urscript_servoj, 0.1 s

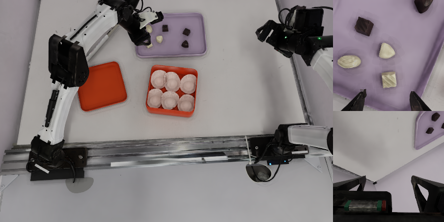R joints 1 71 53 -29 -7 32, 351 -371 184, 67 13 -73, 29 86 42, 90. L joints -31 146 134 -58 16 36, 470 69 61, 15 -40 -91, -94 -34 0, 54. Camera -151 18 890, 34 -2 -94, -6 -100 0
servoj([0.0170, 1.2353, 0.9330, -0.5117, -0.1298, 0.5542]) # right
rq_move(0) # right
servoj([-0.5350, 2.5467, 2.3442, -1.0076, 0.2735, 0.6306]) # left
rq_move(103) # left

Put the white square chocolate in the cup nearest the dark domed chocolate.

servoj([-0.5334, 2.5525, 2.3478, -1.0129, 0.2739, 0.6310]) # left
rq_move(104) # left
